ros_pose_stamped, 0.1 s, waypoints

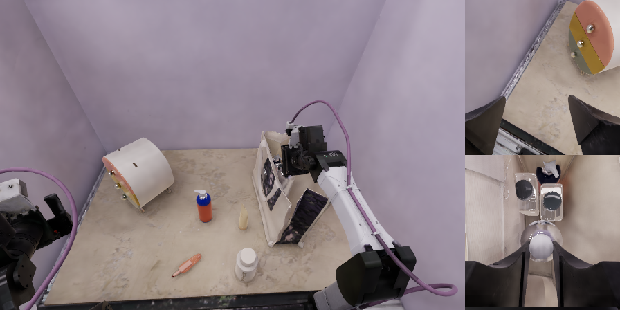R 407 -266 260, 71 8 -70, 11 -99 -1, 30. L 190 409 329, 80 43 -43, 47 -88 0, 87. Camera -86 -33 839, 70 -5 -71, -5 -100 2
right_pose: {position: {x: 0.4071, y: -0.2664, z: 0.2597}, orientation: {x: -0.920, y: -0.047, z: -0.389, w: 0.025}}
right_gripper: {position: 0.0295}
left_pose: {position: {x: 0.1899, y: 0.4091, z: 0.3287}, orientation: {x: -0.820, y: -0.203, z: -0.519, w: 0.131}}
left_gripper: {position: 0.0868}

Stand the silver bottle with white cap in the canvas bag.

right_pose: {position: {x: 0.4036, y: -0.2594, z: 0.2235}, orientation: {x: -0.921, y: -0.048, z: -0.386, w: 0.028}}
right_gripper: {position: 0.0000}
left_pose: {position: {x: 0.1896, y: 0.4088, z: 0.3282}, orientation: {x: -0.821, y: -0.204, z: -0.518, w: 0.130}}
